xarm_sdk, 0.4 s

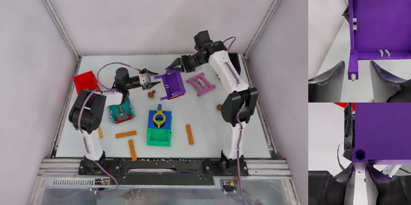R 397 -37 282, 8 77 -63, -85 -27 -45, 14. L 420 22 189, 29 -96 -1, -87 -25 -43, 39. Camera -174 13 968, 50 3 -87, 1 -100 -3
right.set_servo_cartesian([396.5, -37.5, 281.9, -144.5, 39.4, -47.8])
right.set_gripper_position(142)
left.set_servo_cartesian([419.8, 22.2, 188.7, -91.3, -64.4, -162.3])
left.set_gripper_position(395)

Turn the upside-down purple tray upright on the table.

right.set_servo_cartesian([396.8, -37.4, 281.8, -144.5, 39.4, -47.8])
right.set_gripper_position(0)
left.set_servo_cartesian([424.6, 22.9, 189.4, -90.9, -63.6, -161.3])
left.set_gripper_position(393)
